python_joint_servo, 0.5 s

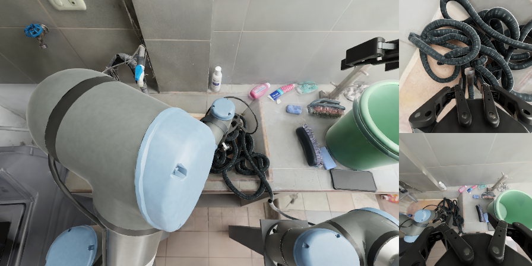R joints -72 -55 -111 -78 82 16, 376 -346 610, 46 0 -89, -1 -100 -1, 88. L joints -118 -123 -119 -27 90 25, 393 -69 103, 1 0 -100, -81 -59 0, 41. Camera 71 1 921, 42 0 -91, 1 -100 0
right.servo_j([-1.256, -0.958, -1.940, -1.356, 1.436, 0.277])
right.gripper.move(0.088)
left.servo_j([-2.064, -2.155, -2.078, -0.470, 1.574, 0.438])
left.gripper.move(0.041)

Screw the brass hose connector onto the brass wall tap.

left.servo_j([-2.066, -2.191, -2.081, -0.441, 1.574, 0.404])
left.gripper.move(0.042)
